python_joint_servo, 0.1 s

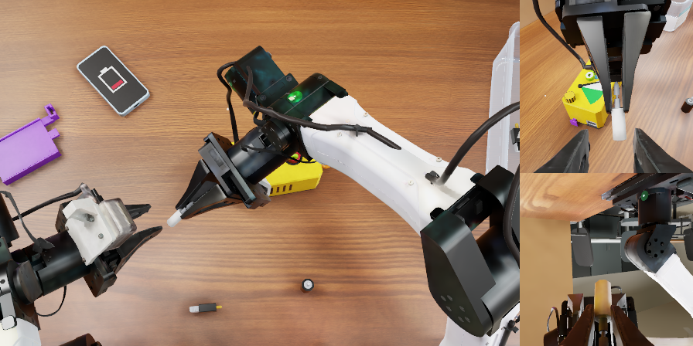R joints 38 111 82 -49 -67 104, 208 114 187, -50 78 -38, -85 -53 2, 10. L joints 21 44 36 -59 63 67, 188 162 207, 49 -76 -42, -85 -53 -3, 26. Camera 19 35 906, 31 -2 -95, -1 -100 1
right.servo_j([0.672, 1.933, 1.437, -0.848, -1.164, 1.816])
right.gripper.move(0.010)
left.servo_j([0.370, 0.769, 0.620, -1.025, 1.100, 1.173])
left.gripper.move(0.026)

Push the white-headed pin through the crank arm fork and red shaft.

right.servo_j([0.659, 1.929, 1.463, -0.856, -1.200, 1.813])
right.gripper.move(0.000)
left.servo_j([0.361, 0.775, 0.596, -1.015, 1.098, 1.151])
left.gripper.move(0.025)
